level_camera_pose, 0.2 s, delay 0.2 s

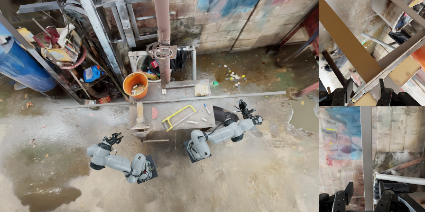R 839 1876 610, -25 0 97, -1 100 0, 50. L -540 1890 220, 72 35 60, -29 -64 72, 50. Camera 1889, -5 96 28, 100 6 0
R710969402475500597499600500050 L365972305572535560471436572050

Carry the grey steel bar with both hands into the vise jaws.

L359969320563533571474424559050
